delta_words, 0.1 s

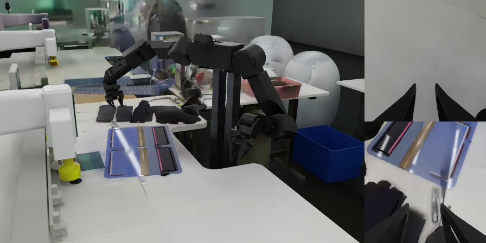R -392 683 2138, 36 76 -54, -83 0 -55, 49. L 212 651 1336, -38 82 -43, -75 0 66, 31. Base. Camera 794, 0 34 94, 100 0 0

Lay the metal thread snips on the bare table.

R tipaway 0 open 1 L right 0 close 1 B509497504
